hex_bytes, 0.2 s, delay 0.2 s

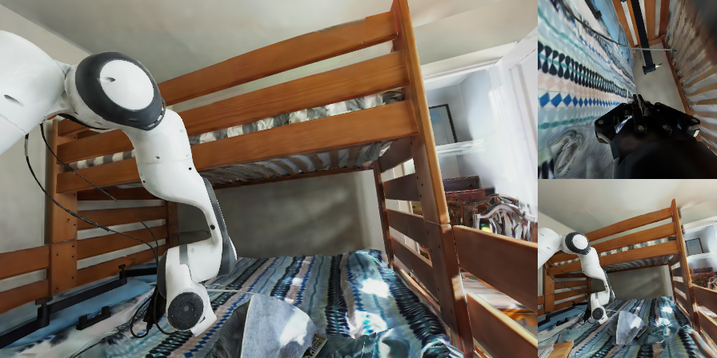R -290 276 761, -30 24 92, 24 -92 32, 8. Camera 513, 1 -11 99, 100 10 0

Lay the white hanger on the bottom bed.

84772989A7F882A7FBFFF
